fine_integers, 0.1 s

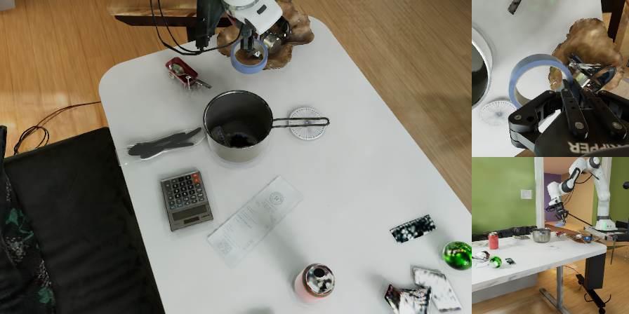R 448 166 175, -33 11 -94, -94 3 34, 11. Camera 1125 140 823, -46 0 -89, -2 100 1
44824,16582,17515,20230,-21296,-4676,1131

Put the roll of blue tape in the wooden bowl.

39832,15565,17330,18858,-22647,-3739,38
